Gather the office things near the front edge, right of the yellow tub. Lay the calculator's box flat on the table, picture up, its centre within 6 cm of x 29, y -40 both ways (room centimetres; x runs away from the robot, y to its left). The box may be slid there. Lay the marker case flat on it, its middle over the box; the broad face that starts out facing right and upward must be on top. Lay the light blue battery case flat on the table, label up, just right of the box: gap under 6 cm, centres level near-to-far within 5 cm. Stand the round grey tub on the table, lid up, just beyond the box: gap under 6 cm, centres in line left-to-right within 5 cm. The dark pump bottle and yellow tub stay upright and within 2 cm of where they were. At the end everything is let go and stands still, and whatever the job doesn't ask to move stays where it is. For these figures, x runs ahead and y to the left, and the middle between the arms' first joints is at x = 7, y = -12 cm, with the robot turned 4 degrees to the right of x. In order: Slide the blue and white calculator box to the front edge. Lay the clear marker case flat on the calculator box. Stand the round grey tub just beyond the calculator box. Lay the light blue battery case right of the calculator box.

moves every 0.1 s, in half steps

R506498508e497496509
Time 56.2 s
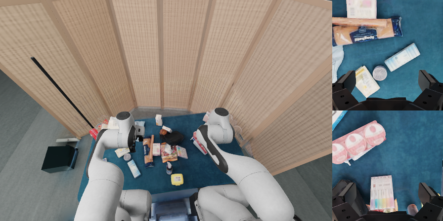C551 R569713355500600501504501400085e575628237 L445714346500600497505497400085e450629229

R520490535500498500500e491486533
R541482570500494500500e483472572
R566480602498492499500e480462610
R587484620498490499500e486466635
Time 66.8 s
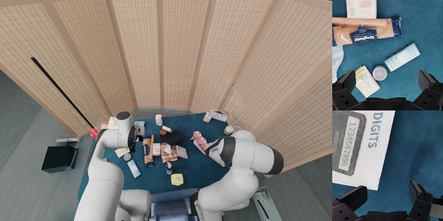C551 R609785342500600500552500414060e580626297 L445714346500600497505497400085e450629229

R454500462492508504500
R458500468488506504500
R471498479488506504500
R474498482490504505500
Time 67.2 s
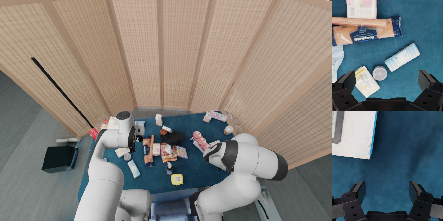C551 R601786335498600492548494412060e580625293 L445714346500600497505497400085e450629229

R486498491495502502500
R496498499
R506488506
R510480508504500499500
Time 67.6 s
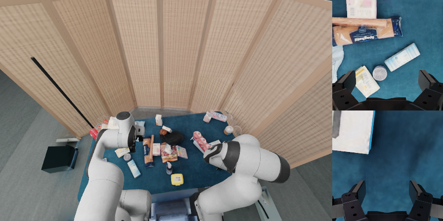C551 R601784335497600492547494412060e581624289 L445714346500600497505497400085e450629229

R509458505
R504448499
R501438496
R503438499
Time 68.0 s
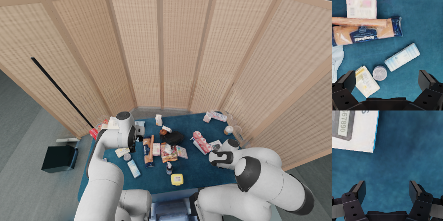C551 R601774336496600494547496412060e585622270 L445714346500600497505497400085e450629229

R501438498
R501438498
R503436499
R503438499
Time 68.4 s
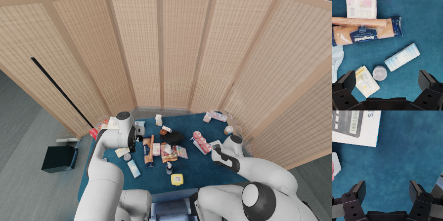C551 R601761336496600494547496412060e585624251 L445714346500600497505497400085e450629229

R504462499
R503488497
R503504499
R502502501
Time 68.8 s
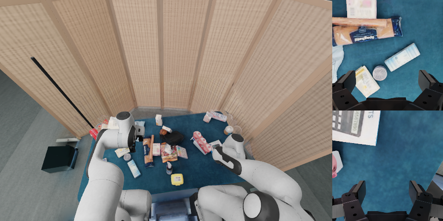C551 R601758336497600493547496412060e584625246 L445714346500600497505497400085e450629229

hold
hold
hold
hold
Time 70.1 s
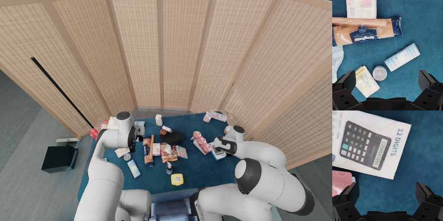C551 R612761353499600494558496418077e585622271 L445714346500600497505497400085e450629229

R530516564504488499500
R529520563504488499500
R529522563504488499500
R527524562502488501500
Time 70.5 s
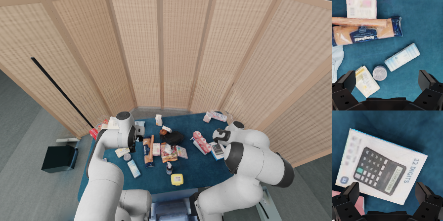C551 R618765366500600497565498424077e582624289 L445714346500600497505497400085e450629229

R524522564502488501500
R514512539502494501500
R512512532502494501500
R513510530502492501500
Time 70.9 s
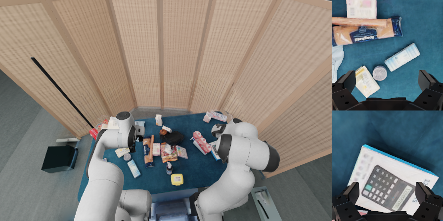C551 R622768376500600498570499429077e578628302 L445714346500600497505497400085e450629229

R518516540503494499500
R510512527
R507506517502496501500
R509502516
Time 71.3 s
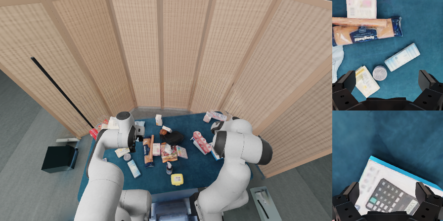C551 R624771381501600499572499431077e577631308 L445714346500600497505497400085e450629229

R510506520502496501500
R507508517
R505504515
R508502513500498500500
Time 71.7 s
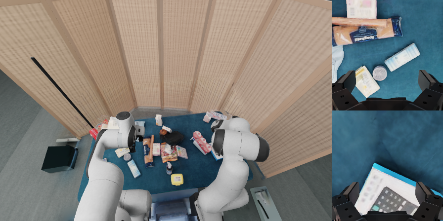C551 R625772385501600499573499432077e577633312 L445714346500600497505497400085e450629229

R506504513500496500500
R505506515
R504502508
R505498504
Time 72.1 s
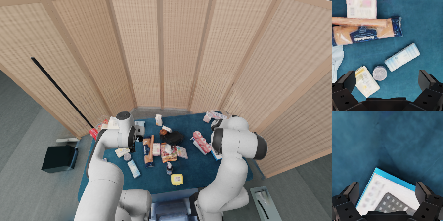C551 R626773387501600499574499433077e577634314 L445714346500600497505497400085e450629229

hold
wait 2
R501516498
R500536500
R500550500
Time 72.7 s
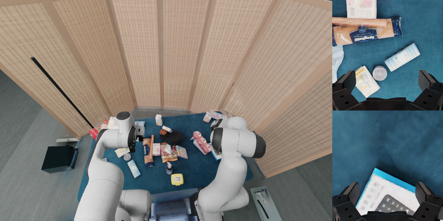C551 R625778386500600499574499433077e577636316 L445714346500600497505497400085e450629229

R501550503
R501542504
R503542503502498501500
R500528500
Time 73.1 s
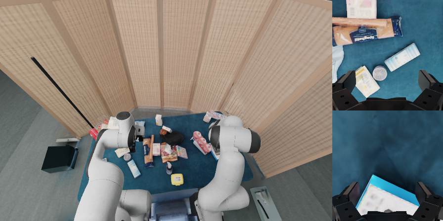C551 R625787386500600499575499434077e578640322 L445714346500600497505497400085e450629229

R496510499
R493494491
R491494482503502499500
R500500470501508498500
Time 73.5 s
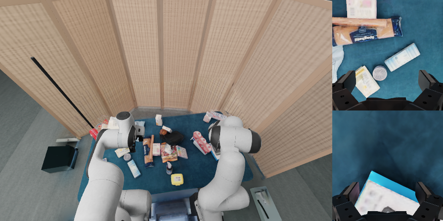C551 R624787384500600500574500433077e578640322 L445714346500600497505497400085e450629229

R506500466501514498500
R512498453500518500500
R513496445500520500500
R512498441500520500500
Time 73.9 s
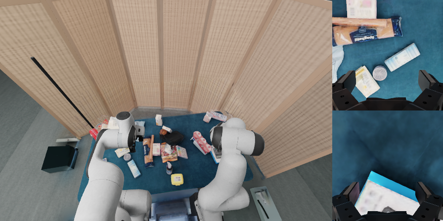C551 R626787374500600499564500423077e579637318 L445714346500600497505497400085e450629229

R511500445501520498500
R507500443501522498500
R504498440501522498500
R500496441501520498500
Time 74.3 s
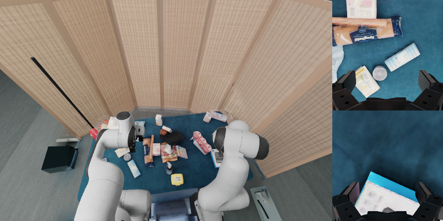C551 R628787362500600499551499414077e580634314 L445714346500600497505497400085e450629229

R495496443501520498500
R486498444500520500500
R481500447502518501500
R471498449503514499500
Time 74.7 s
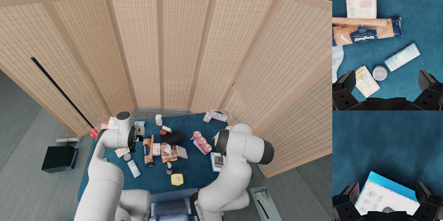C551 R625787351500600500538500408077e580631309 L445714346500600497505497400085e450629229

R464498453501510498500
R455498461500508500500
R453500466
R453498471501504498500
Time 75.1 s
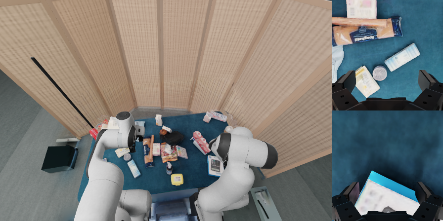C551 R616787343500600500534500406077e579628303 L445714346500600497505497400085e450629229

R449498471
R445498474498504499500
R447500475496504501500
R449498478490502503500
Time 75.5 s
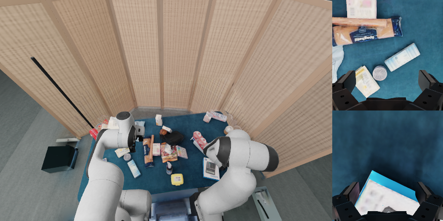C551 R605787338499600497532497405077e576626299 L445714346500600497505497400085e450629229

R445498476485502505500
R450498480485502505500
R459498483488500504500
R469500487490500503500
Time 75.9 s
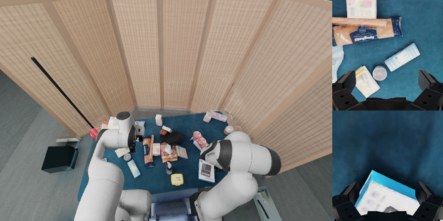C551 R596787334496599487531489406077e575625295 L445714346500600497505497400085e450629229

R471498487491502501500
R485498495
R492498497
R506488502
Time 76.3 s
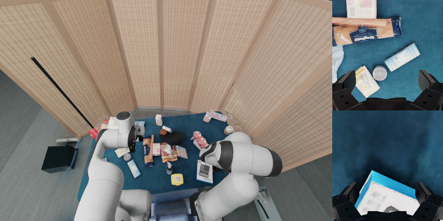C551 R593787333496599484531486406077e577624292 L445714346500600497505497400085e450629229

R513478505504500499500
R509454503
R503442497
R501430496e571502353
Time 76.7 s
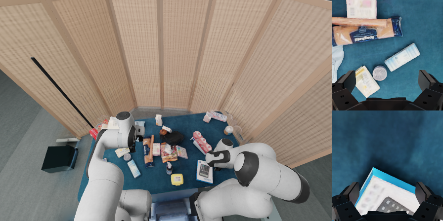C551 R595778333496599486531488406077e588623275 L445714346500600497505497400085e450629229

R503428499
R498434499
R498436499
R499434497
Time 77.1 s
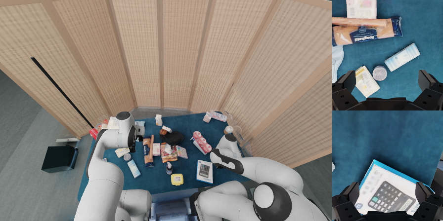C551 R595763334496599486531488406077e595626251 L445714346500600497505497400085e450629229

R499434497
R499462497
R498490499
R498508499
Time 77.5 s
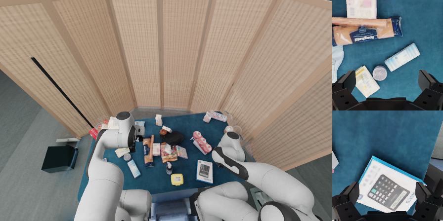C551 R595756333496599486531488406077e596630241 L445714346500600497505497400085e450629229

R499504502
R497500501
hold
R498500506501494496500e500498506
R497502514501476485500e494490523
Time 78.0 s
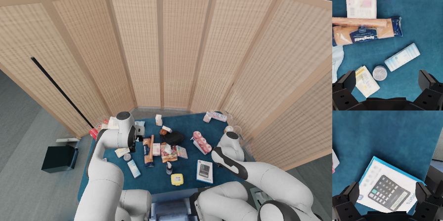C551 R595757334499599486535488407077e595629244 L445714346500600497505497400085e450629229

R490506528500454470500e485480550
R475512542502434458500e473470575
R452514557504416453500e460468588
R426516559504402453500e448472588
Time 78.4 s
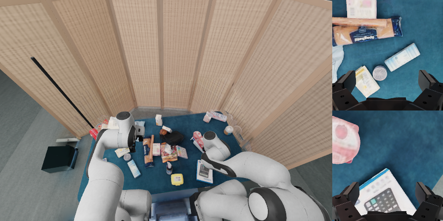C551 R587759343533594498574472438077e589624257 L445714346500600497505497400085e450629229

R397522552503392455500e438478586
R371530535503390463500e430484579
R356540511500392470500e429492568
R359544484496400475500e431498556
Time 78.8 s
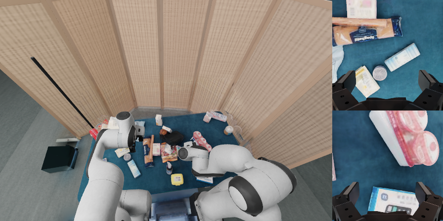C551 R558765348544583533586450510077e576621272 L445714346500600497505497400085e450629229

R377544465496416482500e440502544
R407536463495438490500e453504530
R447524475496462494500e472502518
R484510492499486497500e489502507
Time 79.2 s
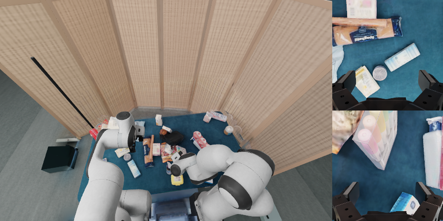C551 R542772341535582546572445543077e567622277 L445714346500600497505497400085e450629229

hold
hold
hold
hold
R492502506512498508461
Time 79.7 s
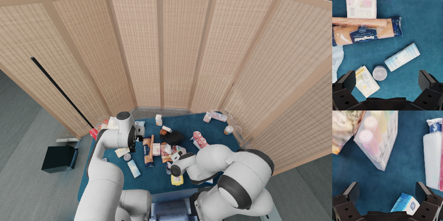C551 R541772342534581548572445543075e567622278 L445714346500600497505497400085e450629229

R482506509526496518461
R481510506531492521465
R483512505531492520474
R483508513529494519484
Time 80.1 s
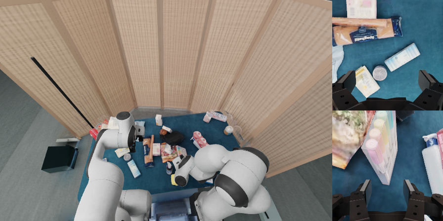C551 R537773344520573565578447534041e564622280 L445714346500600497505497400085e450629229

R481512510526494518493
R493516514514498509500
R500516517
R501516522
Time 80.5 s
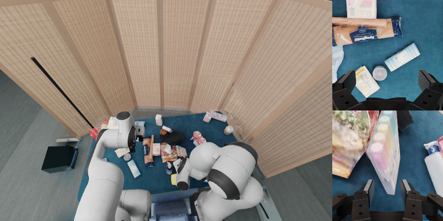C551 R536776347515568572580449531037e559624285 L445714346500600497505497400085e450629229

R503516520
R505516515
R503510510
R501506509
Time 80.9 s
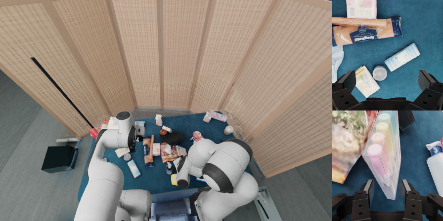C551 R537778349515568572580449531037e556625290 L445714346500600497505497400085e450629229

R503508510
R504512512
R504512512
R502510511
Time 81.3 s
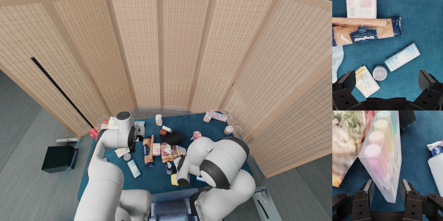C551 R537780351515568572580449531037e555626293 L445714346500600497505497400085e450629229

R502504507
R501502503
hold
hold
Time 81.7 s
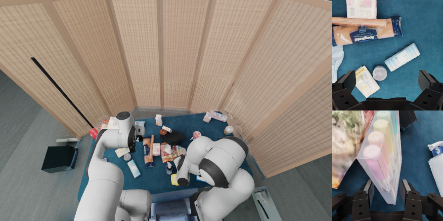C551 R537781352515568572580449531037e554627293 L445714346500600497505497400085e450629229

R500500500500500500463
R500500500500500500463
R514482503500500500466
R527466507500500500476
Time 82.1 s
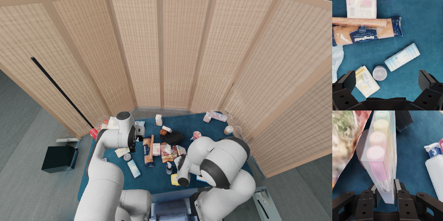C551 R539779352515568572580449531017e557626291 L445714346500600497505497400085e450629229

R533456503492504497483
R535450508491512495484
R528448506486522491485
R527448503483526488485
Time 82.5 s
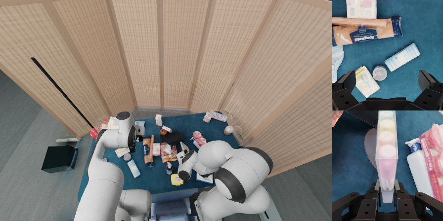C551 R545770354523571567581448527015e567622281 L445714346500600497505497400085e450629229

R515468499488516492485
R503490497
R502506494
hold
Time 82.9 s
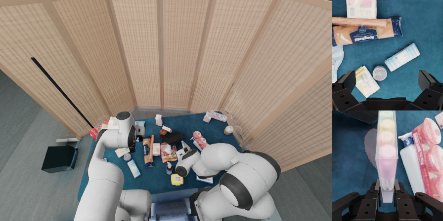C551 R547766354531573561581446524015e570621276 L445714346500600497505497400085e450629229

R499498504
hold
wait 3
R508494490493514495490
R514488479484526490490
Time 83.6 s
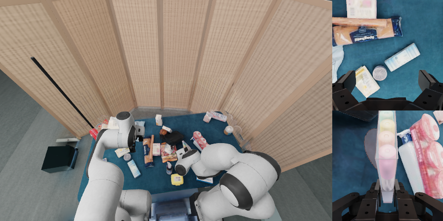C551 R548766352536575556582446520015e570621276 L445714346500600497505497400085e450629229

R512480472481532487490
R510480472481530489490
R515486469481530489490
R514484473481532489490
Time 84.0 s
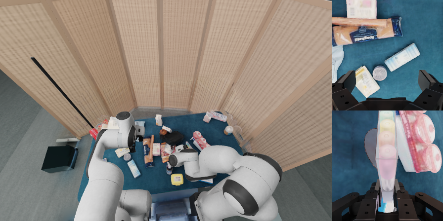C551 R552763347552577535581442509015e571621274 L445714346500600497505497400085e450629229

R512484472481530487490
R511486470479530486490
R513492471479532488490
R514492473479532488490
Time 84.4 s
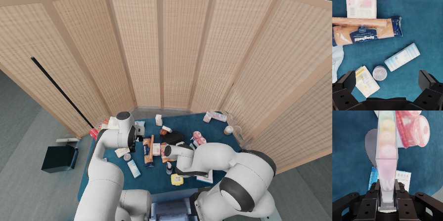C551 R555760341565576511576435499015e568622277 L445714346500600497505497400085e450629229

R511494474481530489490
R512494472481530487490
R513498471479530488490
R512498472479532488490
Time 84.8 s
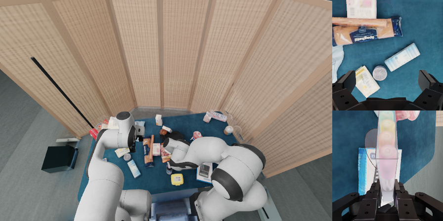C551 R558759335570569485569428492015e563623284 L445714346500600497505497400085e450629229

R513502475481532489490
R512502472481530489490
R510504472481530489490
R512504472481532489490
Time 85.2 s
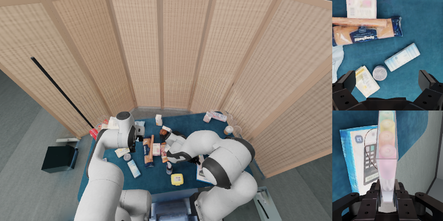C551 R562760329569560460560421487015e558626293 L445714346500600497505497400085e450629229

R511508474481532489490
R512510472481532489490
R512510472481530489490
R511508474481530489490
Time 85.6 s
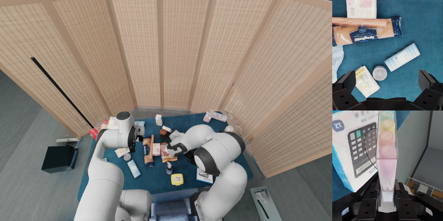C551 R565762323562547437550415485015e554631304 L445714346500600497505497400085e450629229

R511508474481532489490
R509510474481532489490
R509518475481528489490
R507522479484524492490
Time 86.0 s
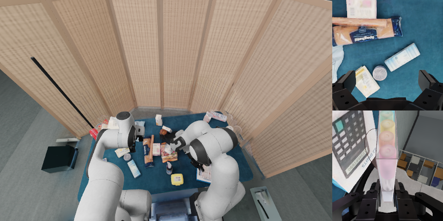C551 R568765318549533420540409487015e551638314 L445714346500600497505497400085e450629229

R503520486489518494490
R500516494494508498490
R496512499
R494514498
